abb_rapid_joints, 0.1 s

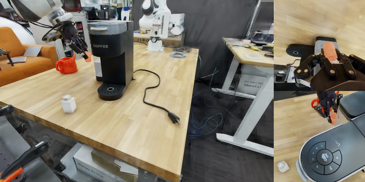R joints 11 32 16 -111 -56 132 124, 600 196 134, 29 -41 -86, 84 54 3, 40. Camera 143 -443 337, 72 48 -50, 56 -83 2
MoveAbsJ [11.1,32.4,16.4,-110.7,-56.3,132.4,124.3], vmax, fine, tool0;
g_MoveTo 39.5;

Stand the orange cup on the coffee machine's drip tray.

MoveAbsJ [10.2,30.7,17.5,-112.2,-54.5,131.1,122.3], vmax, fine, tool0;
g_MoveTo 0.2;
